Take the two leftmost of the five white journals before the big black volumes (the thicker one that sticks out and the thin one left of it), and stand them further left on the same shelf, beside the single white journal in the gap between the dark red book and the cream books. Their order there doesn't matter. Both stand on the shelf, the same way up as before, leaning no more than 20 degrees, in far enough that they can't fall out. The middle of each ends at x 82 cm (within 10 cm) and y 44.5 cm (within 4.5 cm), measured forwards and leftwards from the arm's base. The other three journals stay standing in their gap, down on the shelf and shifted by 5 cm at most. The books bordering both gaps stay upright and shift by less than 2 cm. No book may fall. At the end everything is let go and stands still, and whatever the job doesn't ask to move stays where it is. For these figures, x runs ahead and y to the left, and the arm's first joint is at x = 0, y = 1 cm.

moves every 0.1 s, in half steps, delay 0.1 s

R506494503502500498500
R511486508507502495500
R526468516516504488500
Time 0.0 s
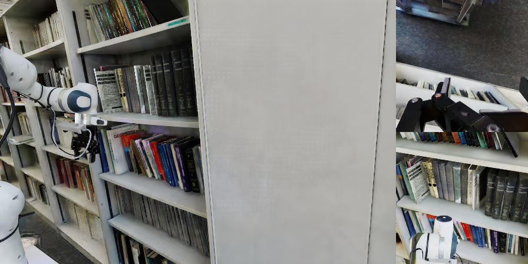C513 R367583511483598486409490540088e350483407

R539450524523508481500
R556430528532510472493
R566416530537514467493
R571410529542514464492
R573410527542516464500
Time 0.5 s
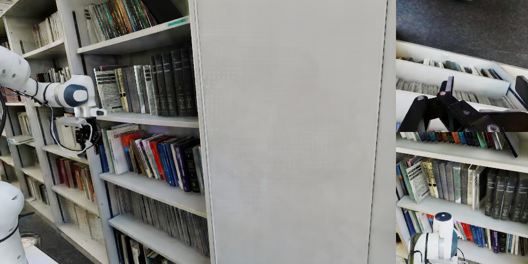C513 R375572519496600504410495543080e347483402

R571412525542516464495
R571414525542516464500
R571416527542516464494
R569416526542514464500
R569416528540514463493
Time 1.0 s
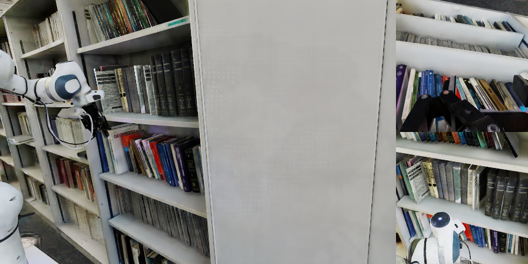C513 R389553527521592532414501551071e341484392

R569416528540516463500
R569416528540516463495
R567416528542516464500
R567416528542514464494
R567416528539514465500
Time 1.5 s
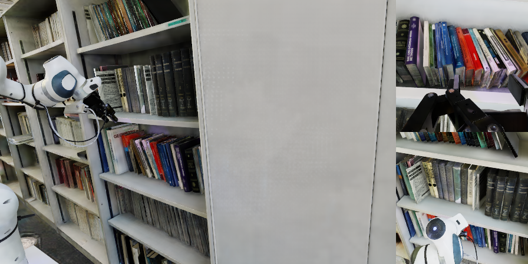C513 R401539534541576550419505558064e336485391

R567416528539514465494
R566414530539514465500
R564414532541514466495
R564414532541514466500
R560420529537514467495
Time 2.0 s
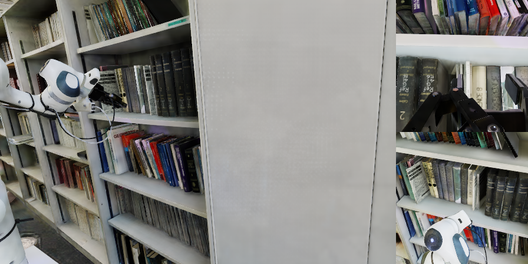C513 R415522542560548564425504566055e328487399

R555424526533514470500
R542436520526512477500
R530446517519510481500
R515462510510506485500
R507472505505504491500
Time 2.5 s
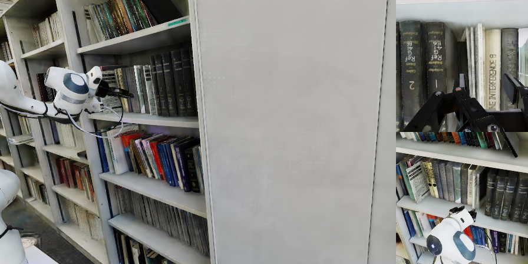C513 R421514545568532566429503571052e321490409

R502480502503502492500
R502482502503502494500
R502484502
R502486502
R502488502
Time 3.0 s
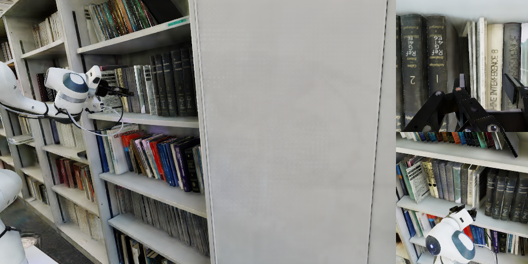C513 R421513545569531566430503571052e319491411

R502490502
R500494502
hold
hold
hold
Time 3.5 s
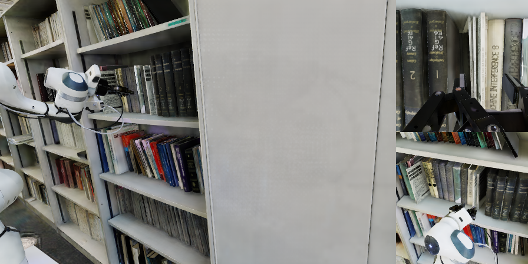C513 R421512545570529566431504572052e318492413

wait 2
R505500507
R508500513
R519500533502498498487
R529500553502498498487
R540500571504498499480
R549498580504498499491
R551494580504498501488
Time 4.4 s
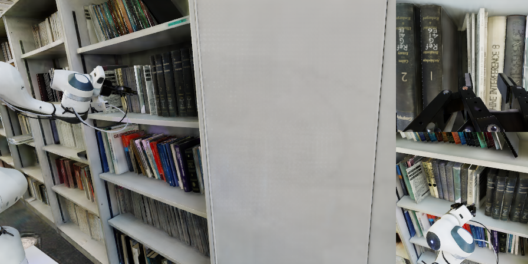C513 R426513553571527565431505572030e320493421

R552490576
R547486567
R542482561504496501500
R537480554
R530480547
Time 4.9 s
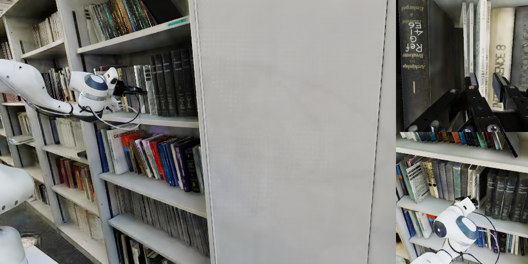C513 R436514564571527565431505572027e328494433

R517482535
R512482530
R508482527
R508482525
R509482522
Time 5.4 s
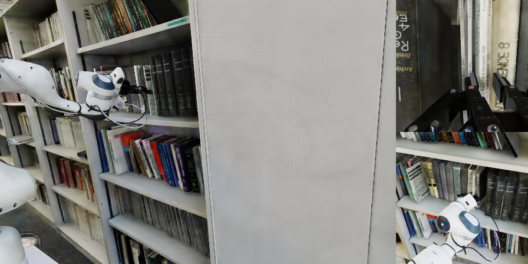C513 R439514570570526566431505572027e334495438

R509482520
R506482515
R504482513
R503482510
R503484507502500502495
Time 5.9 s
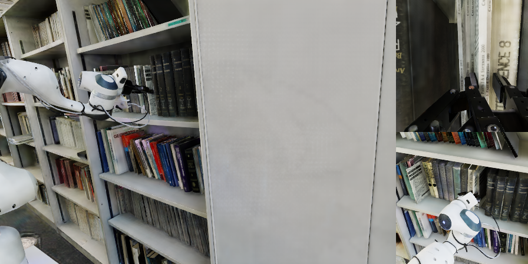C513 R441513572570526567430504572027e336495439

R504484503502500502495
R504484501502500502486
R502486500500500500490
R500486500500498500481
R498486502500498500484
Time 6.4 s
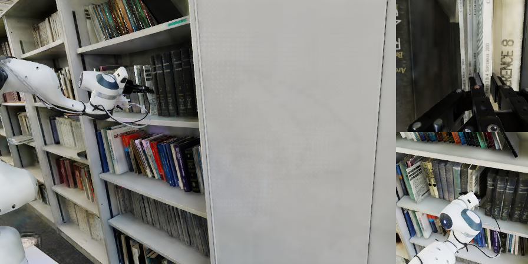C513 R442513572570526566431504572016e336495439

R498486502500498500484
R498486502500498500484
R498486502
R498486502
R498486502
R498486502
R498488502
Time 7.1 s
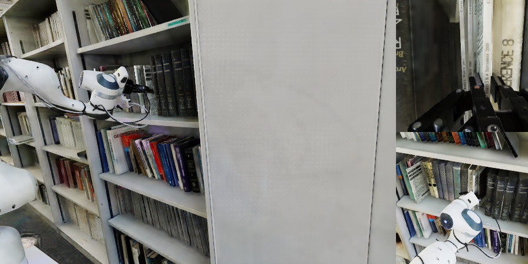C513 R442513571569526567430504571016e337495439

R498488502
R498490502
R498492502
R498496502
hold
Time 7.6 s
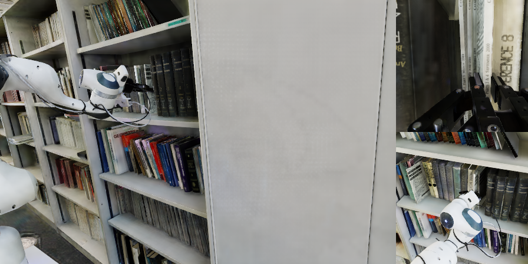C513 R442511572569526567430503571016e338494438

hold
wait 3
R497502495
R493502493
R481502481
R468502467
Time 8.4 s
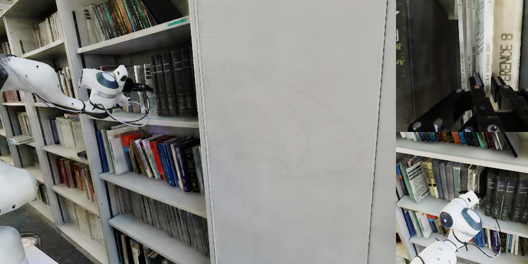C513 R440511571569526567430503571016e335494436

R453506447
R441510433
R448512440
R443514435
R441514431
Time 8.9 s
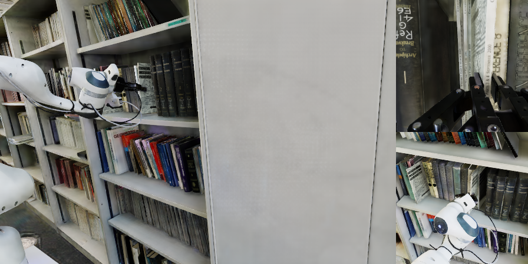C513 R431510563569526568429503571016e328493428

R442516429
R438516424
R435516418
R441514421
R435514418
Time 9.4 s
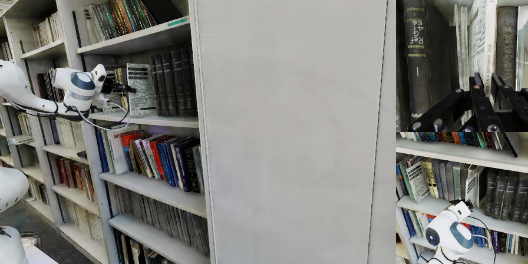C513 R420510552568526568429503570016e318493417

R431514417
R438514424
R428514439
R418514454498500498490
R434514466
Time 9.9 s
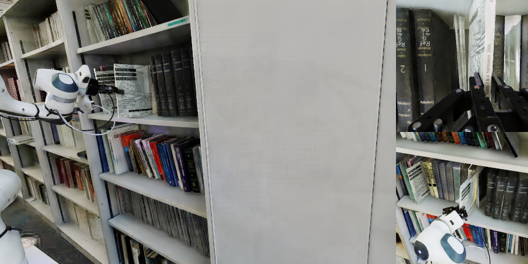C513 R406510545568526569428503570016e310496407

R439514487498500498490
R445514506498500498490
R444514520498500498490
R438514535498498498490
R432512549
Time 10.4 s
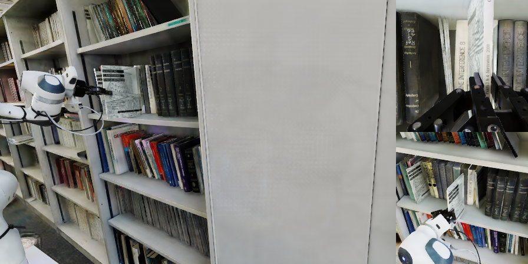C513 R394510548567526570427506568016e305498403

R431510557500498500490
R455510542
R459508545502500500490
R461508549502500500490
R451508558502500500490
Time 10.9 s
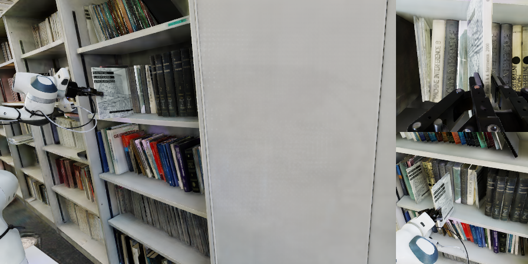C513 R381510556564526572424508565016e303500405

R463508547
R461506549502500502490
R458506552
R449506561502498502490
R464506551
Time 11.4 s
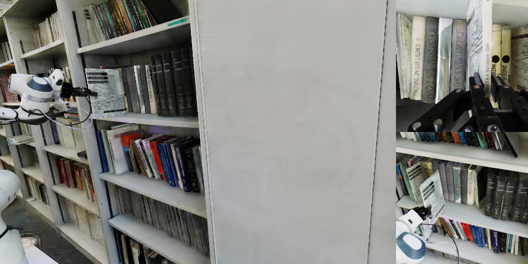C513 R369510565563525574423511562016e302501409

R462506553
R461506557501500504490
R452506564501498504490
R466506552
R470506550
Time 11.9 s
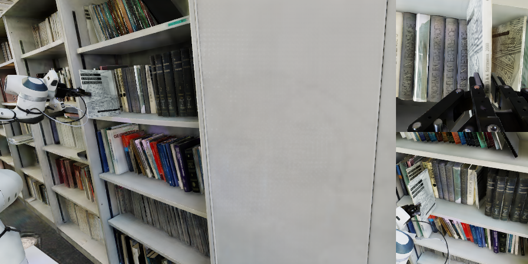C513 R358510574561525575421512560016e301503414

R475506547501500506490
R475506547501500506490
R478508543501500506490
R491508533501500506490
R496508528503502507490
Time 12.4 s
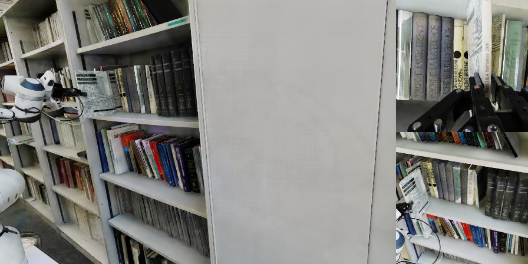C513 R350510581560525576420513559016e301504418

R500508524503502507490
R500508524503502507490
R500508524503502507490
R501508522501502506490
R505508519501504506490
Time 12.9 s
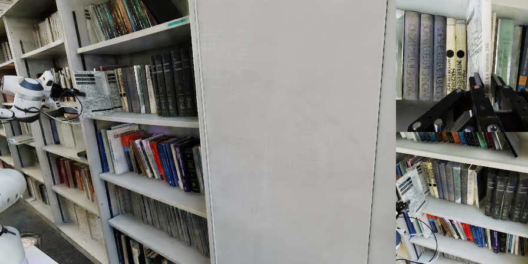C513 R347510584559525576420513558016e301505420

R505508519503504507490
R503508521503502507490
R506510517503502507490
R510510514503502507490
R514510512503502507490
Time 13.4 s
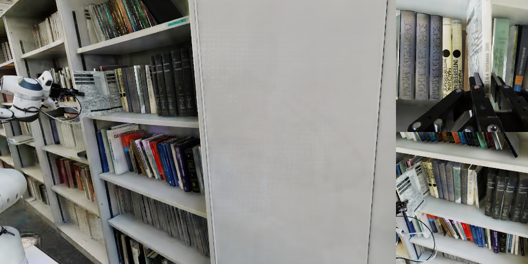C513 R346510585559525576420513558016e301505421

R515510510503502507490
R515510510503502507490
R515510510501502506490
R513510510
R513510506
R512508502
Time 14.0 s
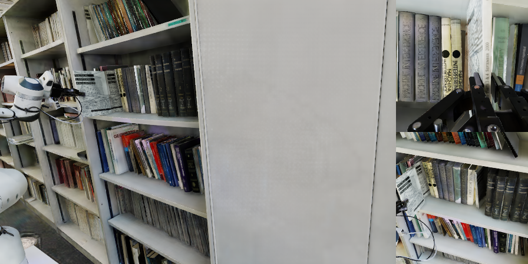C513 R346510586559525576420510559016e302505422

R508508499
R504508499
R502506498
R500506498
R500506498
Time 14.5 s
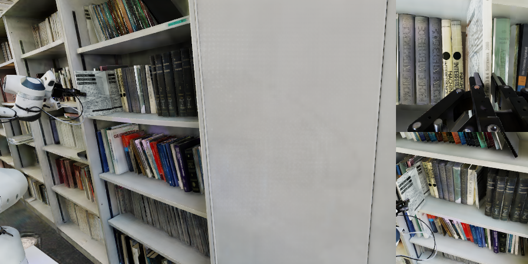C513 R347510587559526576420509559016e303505424

R504504501
R505504505
R512504516
R518500527499500496490
R525496538
R530490545
R532488545
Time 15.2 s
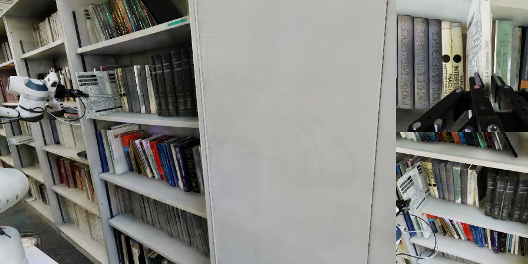C513 R351512591560527575420510560016e305505428

R532488547
R532488547
R532488547
R534488547
R535488548
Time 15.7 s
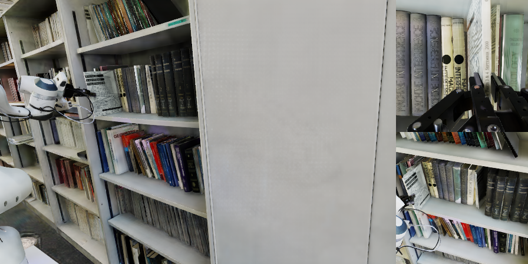C513 R357512598561527575421510560016e309506435

R537490550
R535492550
R526492540
R521492535
R516494531
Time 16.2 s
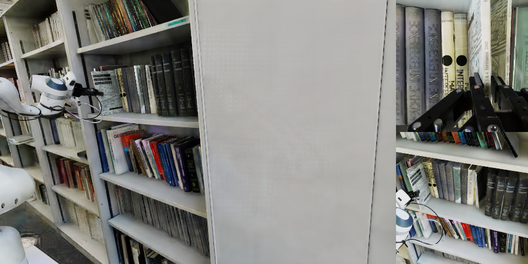C513 R365512605561527575421510560016e314507443

R514496530
R512496528
R510498526
R510498526
R508500525
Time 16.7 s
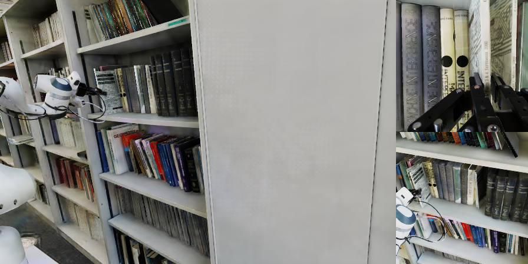C513 R368512608560527575421509560016e317508446

R507500523
R505500521499498494490
R503502519499498494490
R502502516499498494490
R498502514501498494490
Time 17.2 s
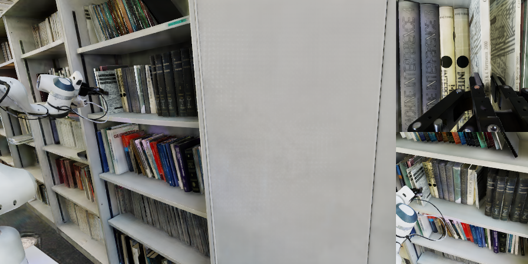C513 R369512610560527575420509560016e318508448

R498502512501498494490
R496502512501498494490
R498502512501498494490
R496502512501498494490
R497502510
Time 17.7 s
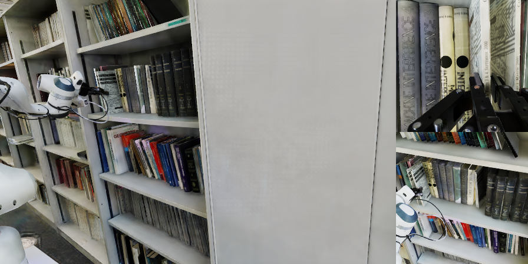C513 R369512611560527576420510559016e318509448

R497502508
R497500504
hold
hold
hold
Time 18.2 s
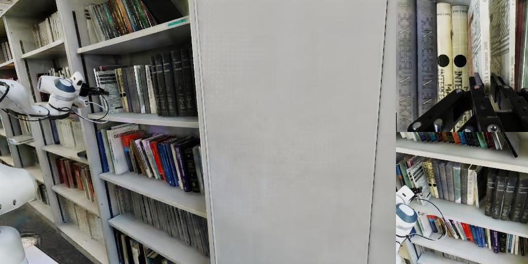C513 R369512611560526576420511559016e317511449

hold
R498500498500500500514
R498500498500500500509
R498500498500500500509
R497500495
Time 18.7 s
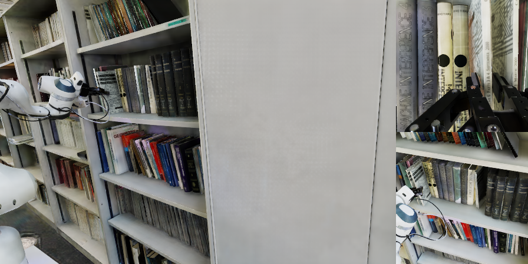C513 R369513612560525576420512559024e317511450

R495500491
R494498487
R485496476
R477496464
R463498446
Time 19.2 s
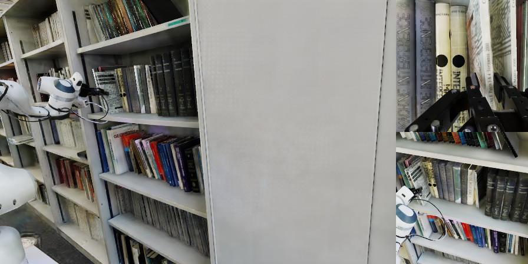C513 R367512611560525576420512559024e315511448

R455500433
R449502422499502504509
R453504420499502504509
R464506426499504504506
R477510434497504504510
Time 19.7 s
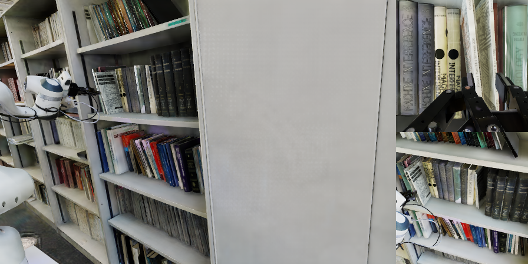C513 R356510601559524577419512558034e308509438

R488512442497504504510
R495512451497506504510
R498514455498506502500
R500514462498506502500
R503516466496506501500
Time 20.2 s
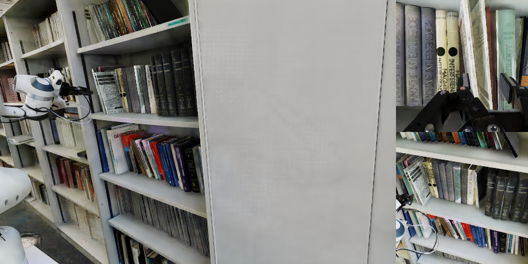C513 R350508594558524578419511557044e304507431

R505516468496506501500
R507516469496506501500
R505516466496508501500
R506516471496508501500
R510518475496508501500
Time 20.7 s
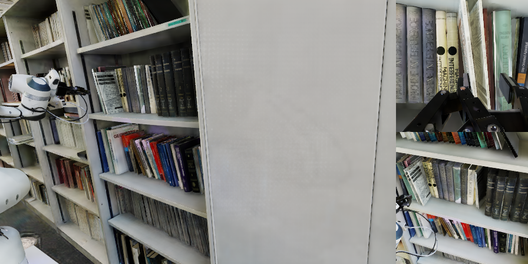C513 R348508592557524578418511556044e303507428

R515520478496508501500
R519520481496508501500
R519520481496508501500
R517520480496508501500
R512516484496506499500
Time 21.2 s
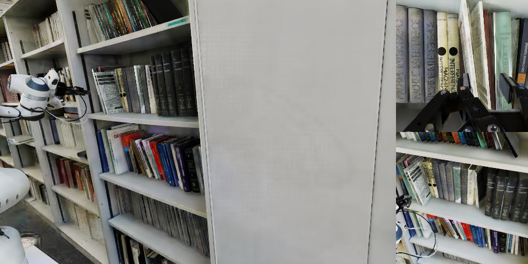C513 R350509590559525577419511558044e302506427

R508512489
R505506495
hold
hold
hold
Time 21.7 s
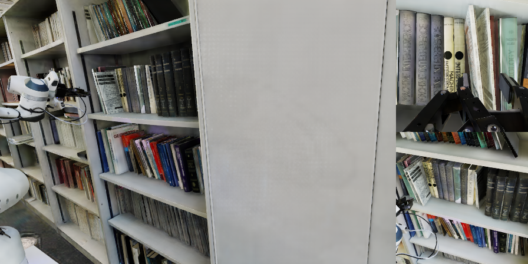C513 R351510589560526576420512559044e302506426

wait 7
R496500501
R496500501
R496500501
hold
hold
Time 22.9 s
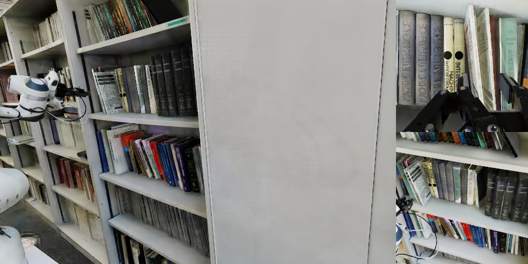C513 R350510589560526576420512559044e302506426

done
